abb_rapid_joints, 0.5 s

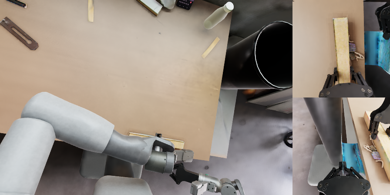R joints -59 46 8 -97 5 -41 59, 44 -219 4, 2 87 -50, 100 -2 0, 2. L joints -57 2 101 -102 -94 67 40, 168 -137 23, 0 -25 -97, -100 1 -1, 34. Camera 308 80 699, 7 -19 -98, 19 -96 20
T_ROB_R: MoveAbsJ [-59.4,45.9,7.9,-96.8,5.3,-40.7,58.8], vmax, fine, tool0;
T_ROB_R: g_MoveTo 1.6;
T_ROB_L: MoveAbsJ [-56.8,2.0,101.4,-102.2,-93.9,66.5,40.0], vmax, fine, tool0;
T_ROB_L: g_MoveTo 33.5;

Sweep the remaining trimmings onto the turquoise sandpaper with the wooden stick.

T_ROB_R: g_MoveTo 0.0;
T_ROB_L: MoveAbsJ [-57.4,1.6,102.4,-102.6,-95.2,65.4,40.9], vmax, fine, tool0;
T_ROB_L: g_MoveTo 33.1;
